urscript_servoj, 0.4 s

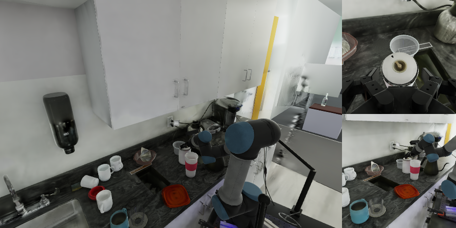R joints -202 -95 140 -182 -85 -5, 510 -37 159, 72 -20 -67, -26 -97 1, 84. Camera -241 757 852, 71 -60 -37, -65 -76 0
servoj([-3.5210, -1.6654, 2.4434, -3.1826, -1.4867, -0.0817])
rq_move(2)

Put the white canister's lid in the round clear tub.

servoj([-3.5144, -1.5929, 2.4240, -3.2373, -1.4922, -0.0764])
rq_move(1)
